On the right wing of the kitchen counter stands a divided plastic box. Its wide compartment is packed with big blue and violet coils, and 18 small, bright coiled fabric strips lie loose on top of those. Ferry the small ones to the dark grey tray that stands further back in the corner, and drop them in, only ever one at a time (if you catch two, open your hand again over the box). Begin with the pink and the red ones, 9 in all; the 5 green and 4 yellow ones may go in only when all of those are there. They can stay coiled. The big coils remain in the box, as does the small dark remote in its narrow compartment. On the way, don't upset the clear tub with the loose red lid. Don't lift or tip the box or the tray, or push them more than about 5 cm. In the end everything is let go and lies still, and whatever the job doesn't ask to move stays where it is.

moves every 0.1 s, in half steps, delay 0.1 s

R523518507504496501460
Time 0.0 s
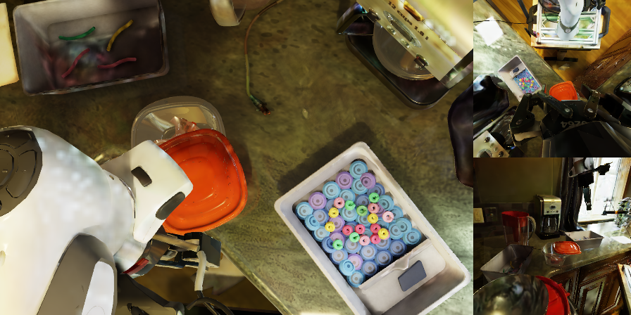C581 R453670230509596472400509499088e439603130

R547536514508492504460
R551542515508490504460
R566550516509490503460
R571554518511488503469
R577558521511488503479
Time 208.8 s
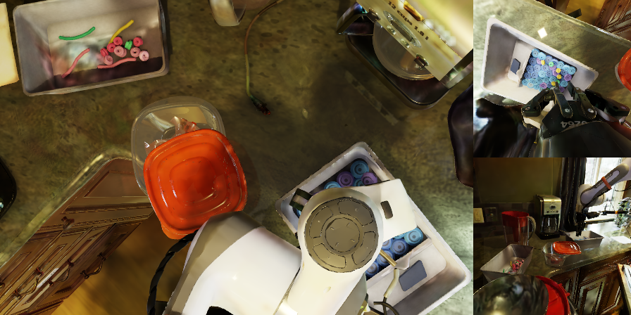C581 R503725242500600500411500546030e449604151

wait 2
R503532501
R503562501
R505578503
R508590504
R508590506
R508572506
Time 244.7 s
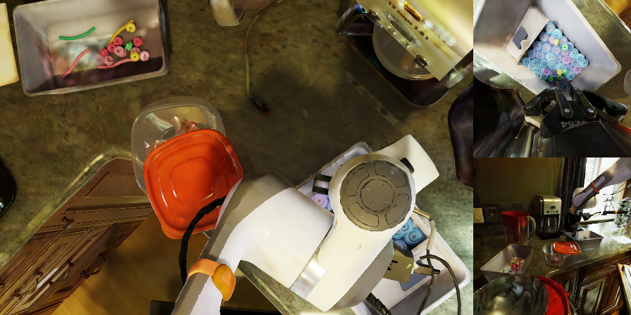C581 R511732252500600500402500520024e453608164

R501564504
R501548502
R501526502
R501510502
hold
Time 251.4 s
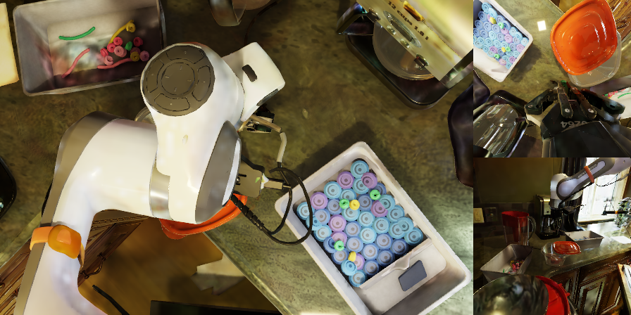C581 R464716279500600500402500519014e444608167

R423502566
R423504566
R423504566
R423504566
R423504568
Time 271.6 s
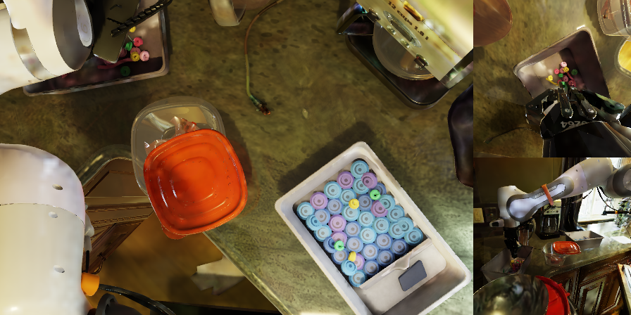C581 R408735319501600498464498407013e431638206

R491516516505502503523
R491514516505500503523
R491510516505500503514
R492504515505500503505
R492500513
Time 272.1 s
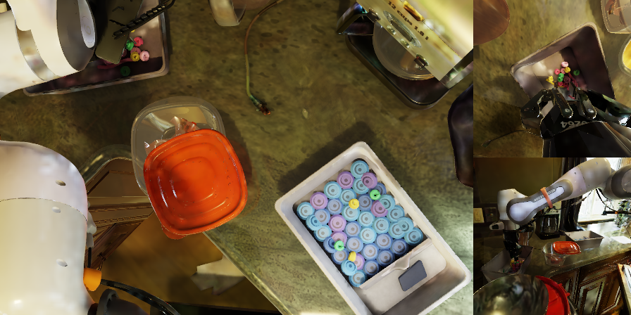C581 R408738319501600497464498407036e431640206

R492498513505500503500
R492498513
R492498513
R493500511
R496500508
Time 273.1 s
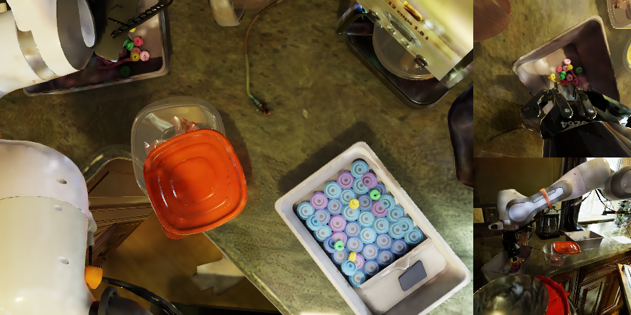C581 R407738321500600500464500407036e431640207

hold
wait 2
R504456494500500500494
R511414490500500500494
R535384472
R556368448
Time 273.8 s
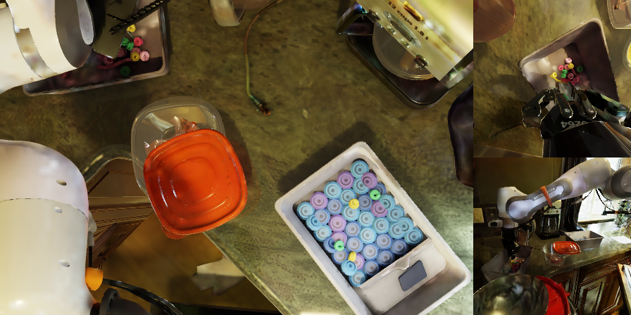C581 R407733322499600502464501407029e432639206

R573394427
R580428412494498500500
R581460401492496501500
R579484396492494501500
R575494397492494503500
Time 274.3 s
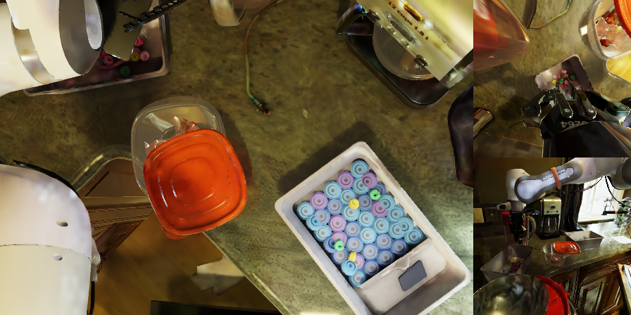C581 R421717317501600502461503408029e437628198

R574496399495494504500
R573496402497496505500
R575496403499496504500
R575494403499496504500
R575494403500496506500
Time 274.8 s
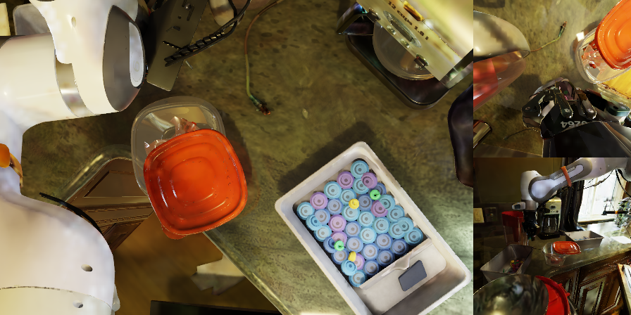C581 R436717305502600500462501408029e441620189

R576494405500496506500
R576494405500496506500
R574494406502496506500
R573494408502496506500
R573496408502496506500
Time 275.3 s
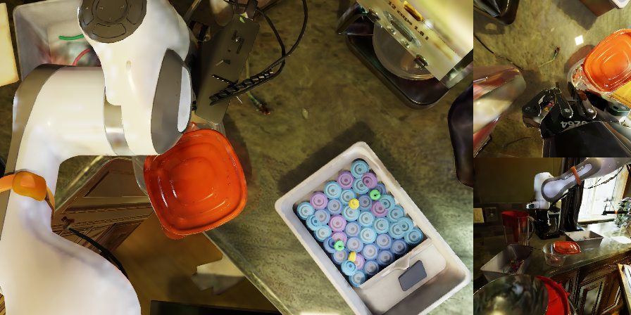C581 R452717294502600499462500407029e444614180

R571496409502496506500
R571496409502496506500
R569496410502496506500
R569494410502498506500
R568494412503498508500
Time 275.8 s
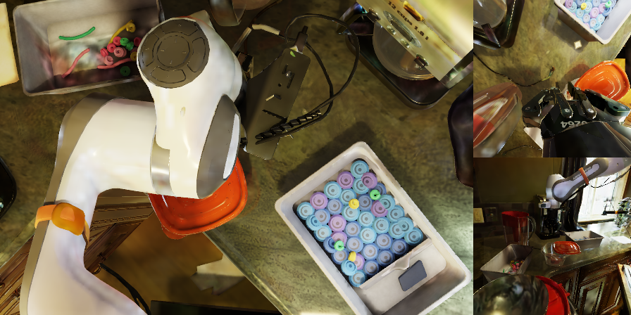C581 R467717282503600499463500407029e446610171

R566496413503498508500
R566496415503496508500
R566496415504496507500
R565496417504496507500
R563498418504498507500
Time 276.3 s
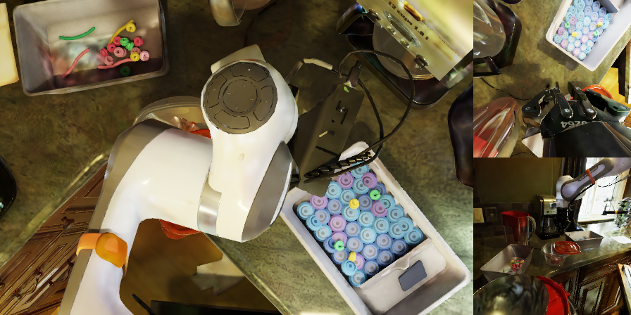C581 R483716271503600498463500407029e448607165

R561498418504498507500
R561498418504498507500
R559502419504496507500
R560508421504496507500
R554510427504496507500
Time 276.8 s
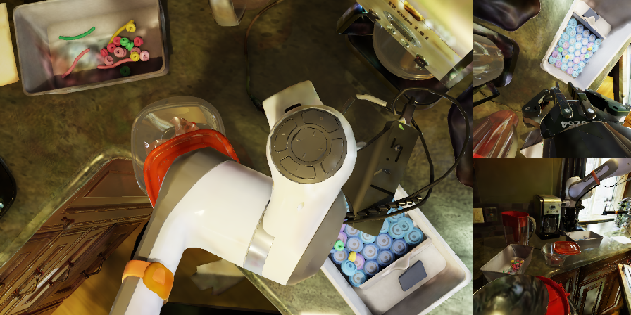C581 R498716260503600498462499407029e449606160

R535510440504498507500
R522518451504498507500
R510522461504496507500
R505526465506496506500
R504526467506496506500
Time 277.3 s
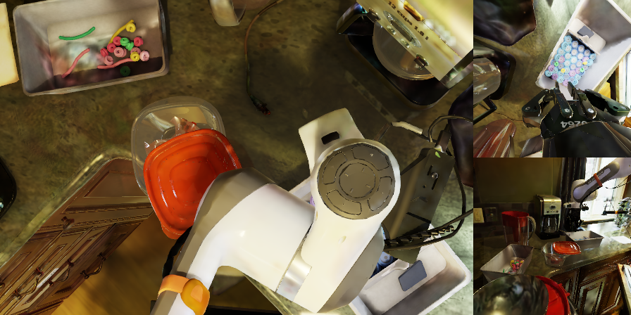C581 R508719252503600498463499407029e450606158

R503526470504498507500
R501522472504498507500
R503520476504498507500
R501520478504498507500
R501522478504498507500
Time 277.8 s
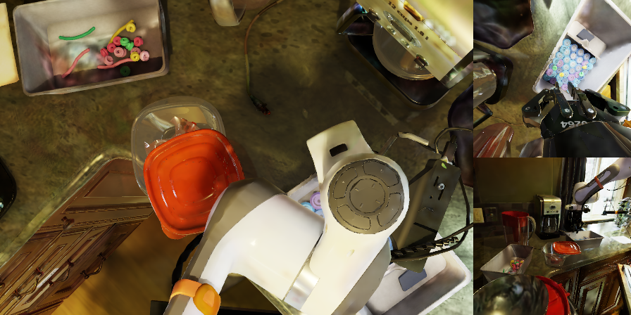C581 R510722249503600498463499407029e451606158

R502520480504498507500
R498516482504498507500
R495512485504498507500
R493508485504498505500
R491508486504498505500
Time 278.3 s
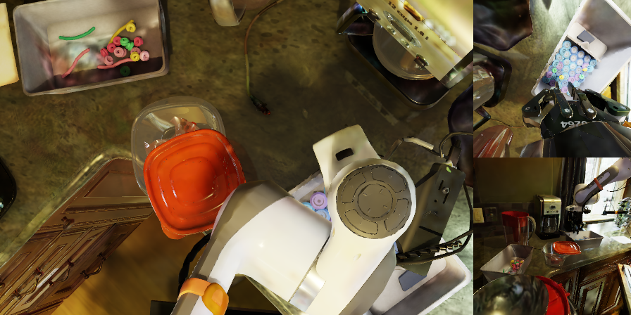C581 R511724249503600498463499407029e452606159

R491506486504498505500
R491508486504498505500
R491504486504498505500
R494500489
R494496494
R494492496
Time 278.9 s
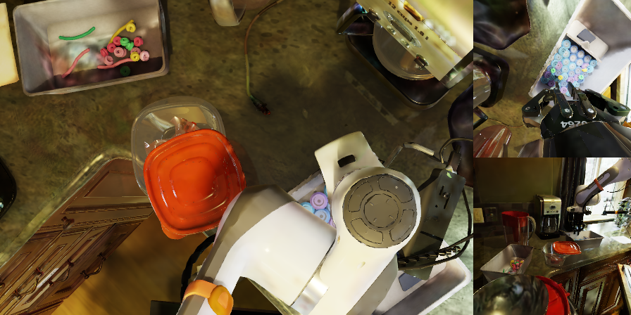C581 R511726247500600499464500407029e452606159

R495492497
R496496499
hold
hold
hold
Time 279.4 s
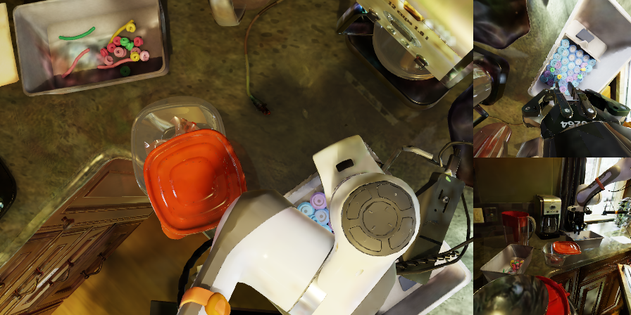C581 R510725247500600500464500407029e451606157

hold
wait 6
R504532505
R504560507
R506572506
R506580504
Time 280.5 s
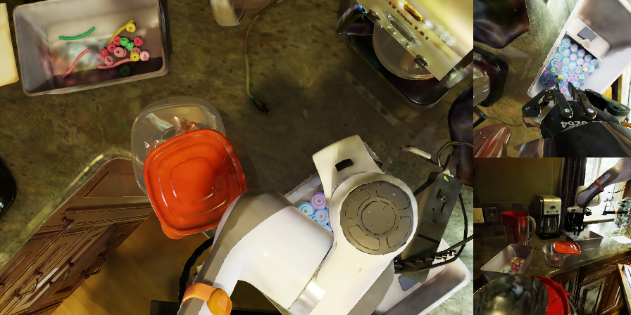C581 R510729247500600501464501407029e452606159

R506578504
R504562505
R504548505
R502534506
R501524504
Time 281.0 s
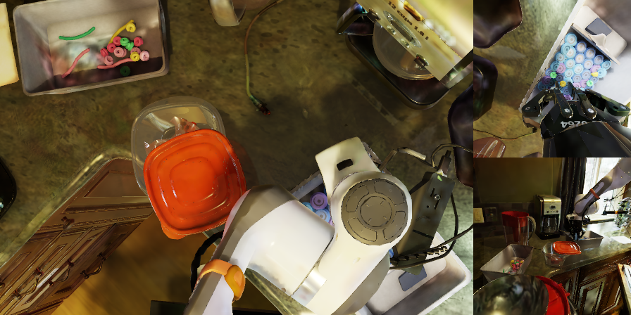C581 R511741247500600500463500407029e455609166

R501520504
R501520502
R501516502
R499512503
R499508503500498500470
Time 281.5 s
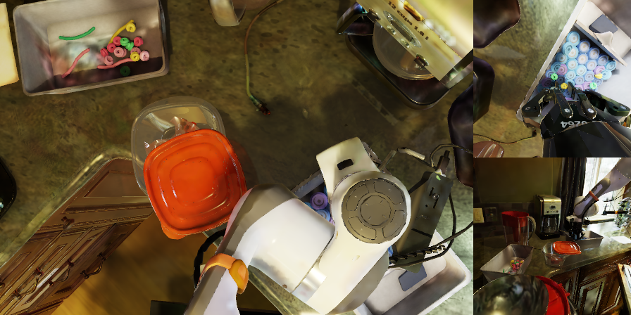C581 R511744247500600500463500407029e456610168

R499508503500498500470
R499510503500498500473
R498506501500498500483
R498506501500498500487
R498506501500498500487
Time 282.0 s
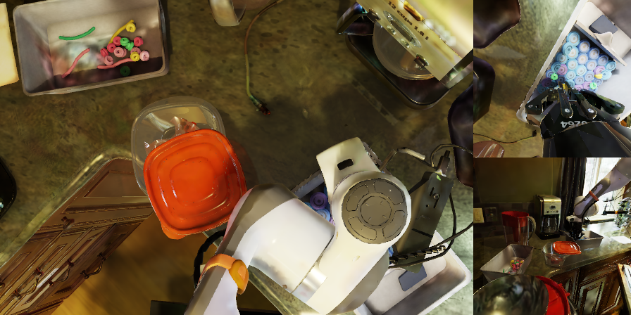C581 R511744247500600500463500407013e456610168

R498506501500498500487
R498506501
R498506501
R498506501
R498506501
R497470499
R497434497
R487400500
R481370500
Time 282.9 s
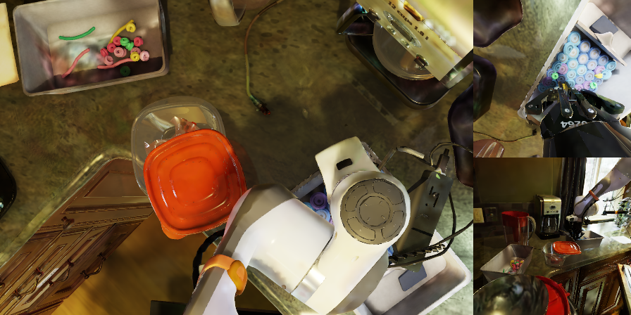C581 R511742248501600501464501407013e455609166

R468358504
R458358508
R467396503494504500490
R481432494493506498490
R496462487491506499490
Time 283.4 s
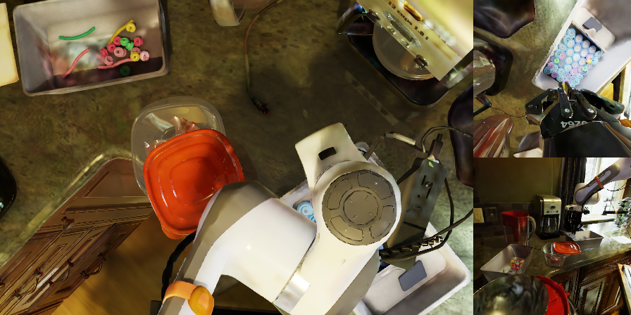C581 R504723252499600504466503406013e450605157

R505478484491506497490
R506480485491506497490
R508480485492506496490
R505480490493504498490
R502482493
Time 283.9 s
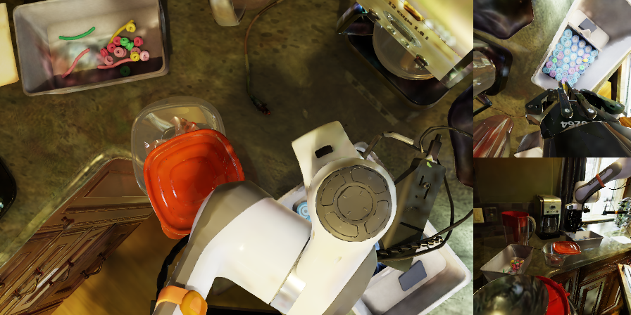C581 R504721251500600501465501407013e449605156

R501488496
R501494497
hold
hold
hold
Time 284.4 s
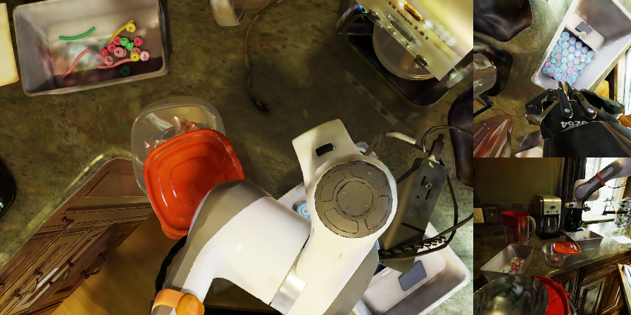C581 R504719250500600499464500407013e449605155

hold
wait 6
R475494515
R453484530
R448480534
R437480544
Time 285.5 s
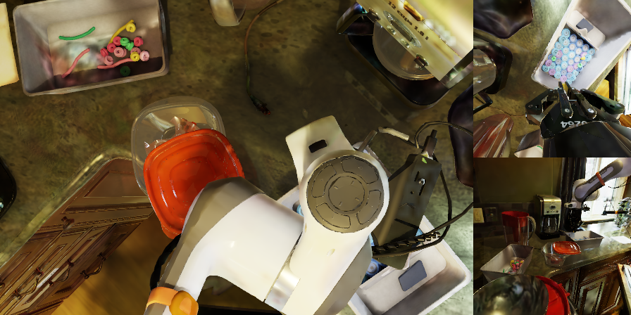C581 R501718252500600499464499407013e449605155

R430480549
R423484553
R420488556
R418492559
R422496562
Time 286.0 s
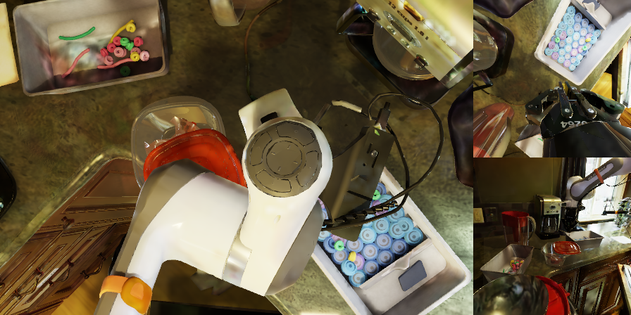C581 R487716260500600500465500406013e447605157

R422500564
R423502566
R423504566
R422504568
R422502568
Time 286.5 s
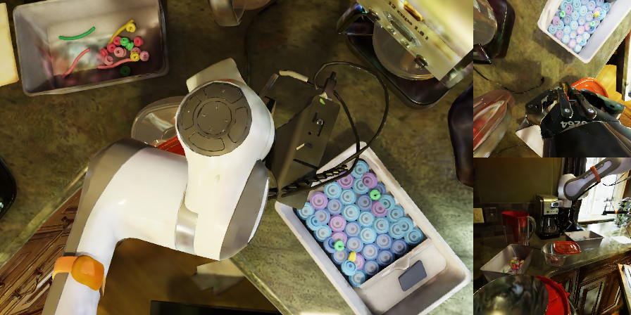C581 R472715270500600500465500406013e445606161

R422502568
R422502568
R422504570
R422504570
R422504570
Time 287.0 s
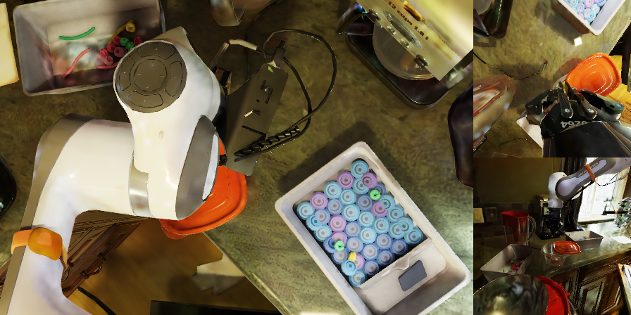C581 R456715280500600500465500406013e444608167

R422504570
R422504570
R420504571
R421506573
R419506573
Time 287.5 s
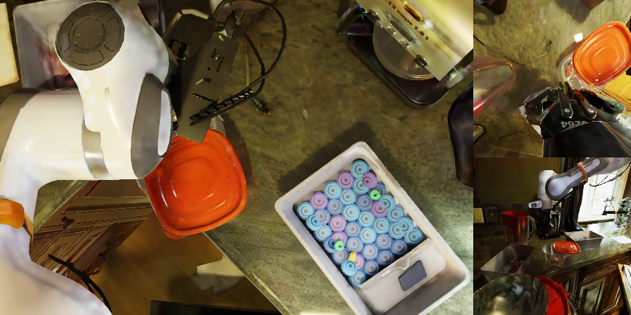C581 R441715290500600500465500406013e442611175

R419506573
R419506573
R419506573
R419514573
R417520574
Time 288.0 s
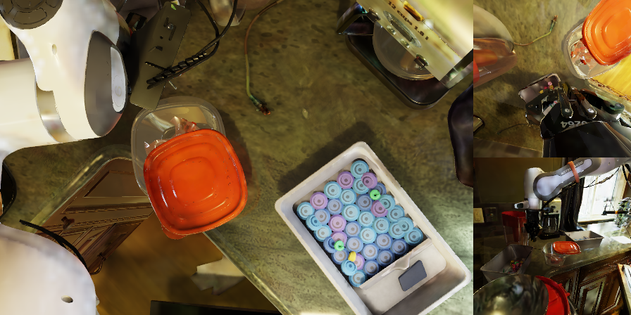C581 R426715300500600500465500406013e439617184

R417526574
R425546567
R434562562
R444570554
R460558545
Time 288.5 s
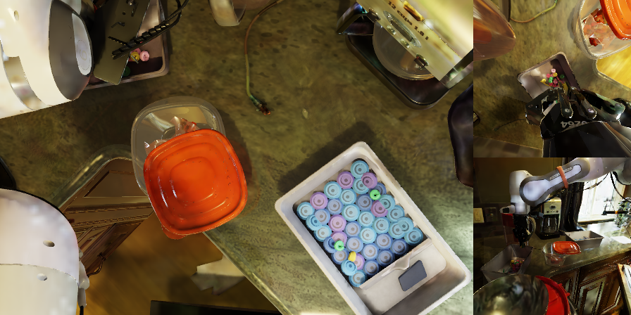C581 R413721309500600499465499406013e435625194

R472554537
R481548532
R484544527
R484540527506502500490
R484536527506502500490
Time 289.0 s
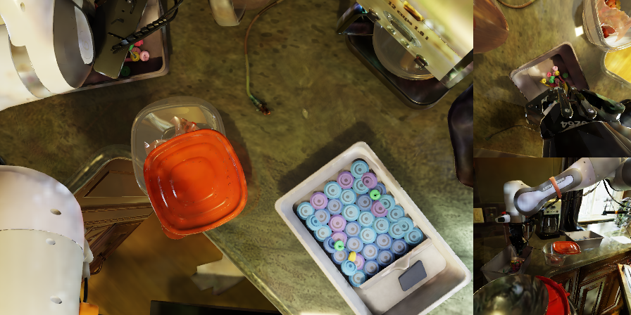C581 R410730312500600497464497407013e434630200

R483532525506502500490
R484530522506500498490
R484524522506500498490
R486524522506500498523
R486524522506502498523
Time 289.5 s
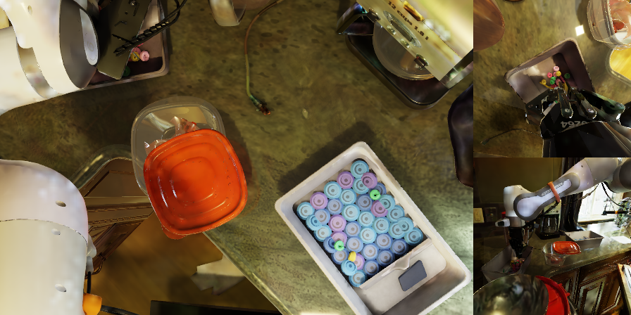C581 R409734312500600497464497407013e434632201

R486524522506502500522
R486520522506502500514
R488516521506500500505
R487512519506500498500
R487510519
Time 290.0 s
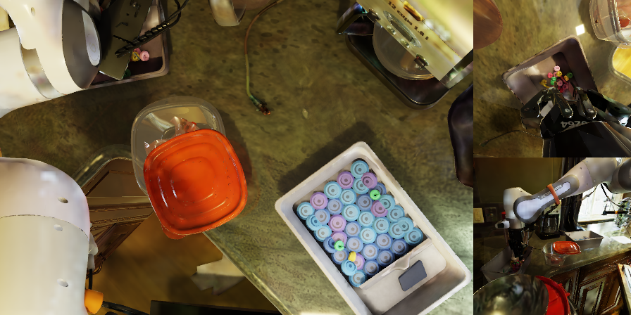C581 R409736313500600497464497407036e434633202

R487510519
R487510519
R491510516
R496508512
R501504508
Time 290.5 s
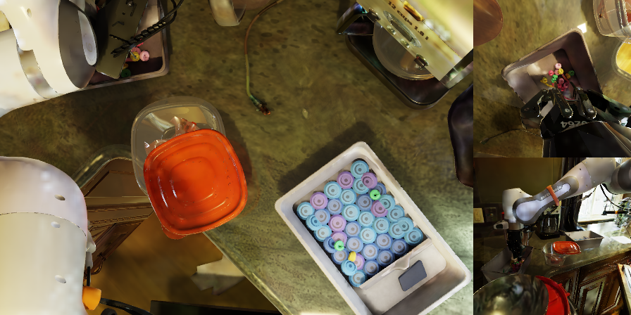C581 R407737314500600499464499407036e433634203

R504500505
R503498501
hold
hold
hold
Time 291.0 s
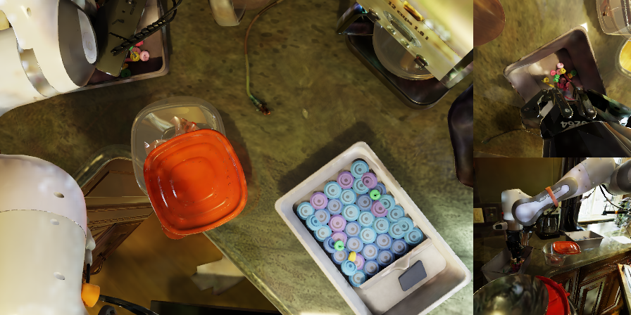C581 R407737315500600500464500407036e433634203

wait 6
R506460494500500500490
R509422491500500500490
R525392475500514500492
R539376458498528501500
R555396437496538501500
R564424420495542504500
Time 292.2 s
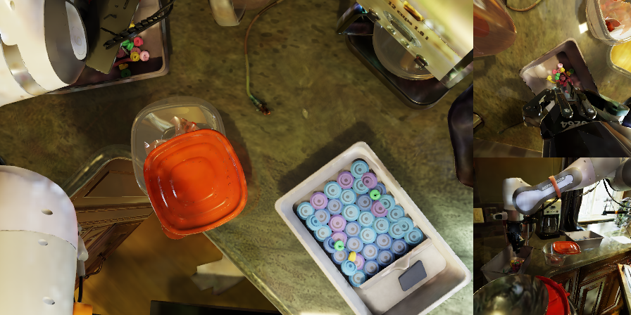C581 R411724316502600503457503410025e433630199

R559454417493538504500
R562478408493538504500
R563490405494540506500
R556496410496538506500
R557496411498538507500
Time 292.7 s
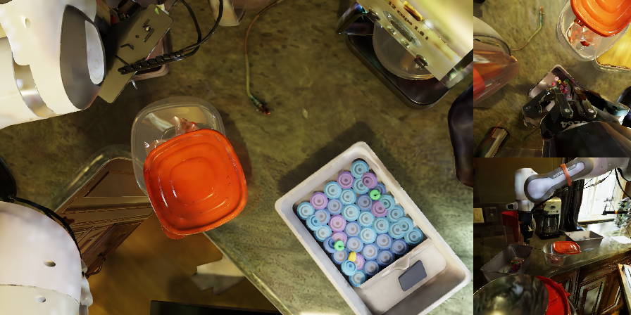C581 R423716306503600500436502424025e436620189

R559496413500540506500
R553496419502538506500
R554496417502538506500
R556496416502540506500
R551496420502536506500
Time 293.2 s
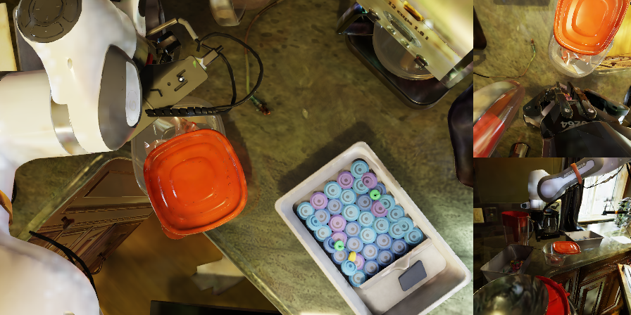C581 R436716294502600499419502442025e439614180

R555496418502538506500
R557496418502540506500
R550498422504538505500
R552498422504538505500
R553498419504540505500
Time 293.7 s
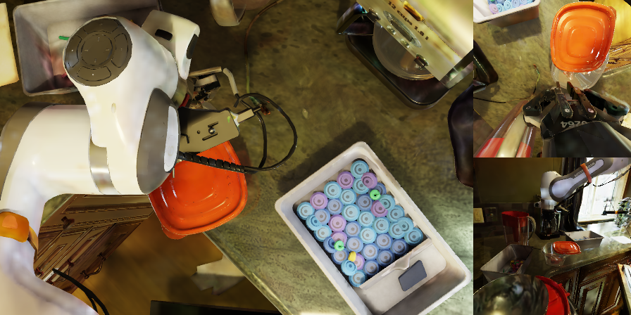C581 R448716283502600499407502463025e441609170

R549498425504538505500
R553496423504538505500
R554496421504540505500
R547498427504538505500
R551498424504538505500
